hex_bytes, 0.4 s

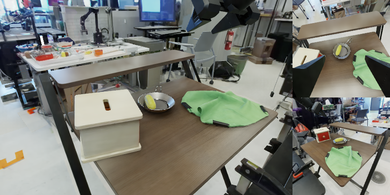R 146 47 469, -42 69 59, 86 10 50, 86. Camera 335, 1 46 89, 100 -3 0

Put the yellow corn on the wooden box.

6796E9E6D7447959A3000
